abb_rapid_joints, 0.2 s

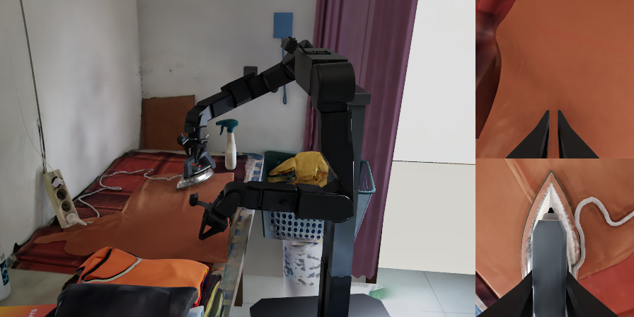R joints -45 53 66 -86 -60 23 65, 532 -288 101, 9 16 -98, 81 -58 -2, 27. L joints -3 -6 1 100 7 0 -62, 506 233 40, 57 -1 -82, -2 -100 1, 9. Torso joints 0. Base. Camera 508 1586 787, -8 -94 -34, -100 8 0
T_ROB_R: MoveAbsJ [-45.2,52.8,65.5,-86.0,-60.4,23.3,64.6], vmax, fine, tool0;
T_ROB_R: g_MoveTo 27.3;
T_ROB_L: MoveAbsJ [-2.9,-6.2,0.5,100.1,6.7,-0.3,-62.4], vmax, fine, tool0;
T_ROB_L: g_MoveTo 8.6;
Set_torso [0.0];
Set_base [0.0,0.0,0.0];

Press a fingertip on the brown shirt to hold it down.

T_ROB_R: MoveAbsJ [-45.7,54.5,65.1,-83.1,-60.9,26.4,63.1], vmax, fine, tool0;
T_ROB_R: g_MoveTo 0.0;
T_ROB_L: MoveAbsJ [-4.1,-6.2,1.0,104.1,7.5,-0.3,-65.5], vmax, fine, tool0;
T_ROB_L: g_MoveTo 50.4;
Set_base [0.0,-0.1,0.0];
